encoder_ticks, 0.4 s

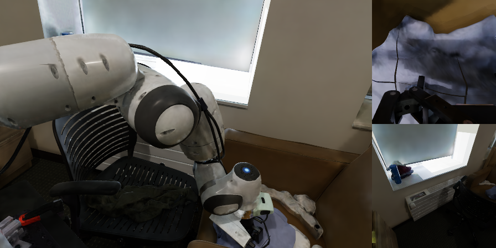R joints -20 80 1 -79 21 173 -34, 639 -248 -255, 24 -3 -97, 13 99 0, 88. Camera 14 -416 502, 71 52 -48, 63 -77 8
1819,2959,2058,1152,2290,4012,1661,88

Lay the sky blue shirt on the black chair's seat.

1825,2997,2051,1202,2287,3995,1669,88
